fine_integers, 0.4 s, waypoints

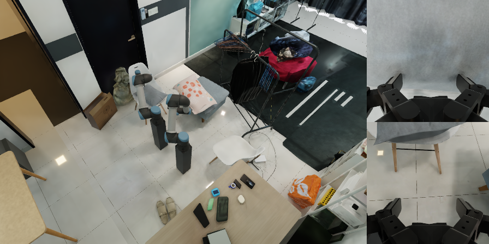R 291 331 575, 4 56 -83, 100 -7 1, 85. L 234 956 510, 1 -9 -100, -98 -19 0, 85. Camera -817 -1176 2728, 39 45 -80, 75 -66 0
29064,33070,57538,-19530,-18280,-6071,8495,23386,95637,51038,23778,-19590,1020,8470

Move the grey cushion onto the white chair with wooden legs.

29177,35303,56031,-19442,-18675,-5666,8493,23601,93626,51216,23772,-19595,1050,8456
